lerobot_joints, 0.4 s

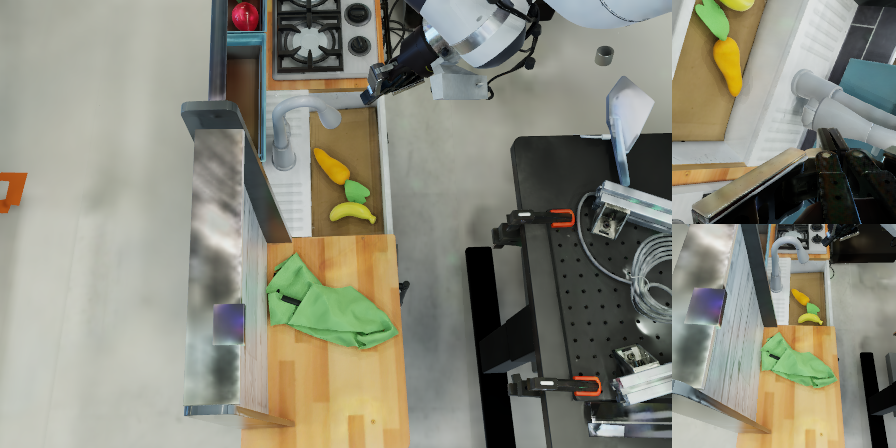R joints -24 46 -12 -105 95 145 -51, 593 -340 189, 62 16 -77, 67 39 63, 0. Camera 643 230 1148, 0 -33 -94, -100 -1 0
{"j1.pos": -24.5, "j2.pos": 46.3, "j3.pos": -11.5, "j4.pos": -104.7, "j5.pos": 94.9, "j6.pos": 144.8, "j7.pos": -51.2, "grip.pos": 0}

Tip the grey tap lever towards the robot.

{"j1.pos": -29.0, "j2.pos": 53.7, "j3.pos": -12.8, "j4.pos": -94.6, "j5.pos": 89.8, "j6.pos": 137.7, "j7.pos": -37.3, "grip.pos": 38}
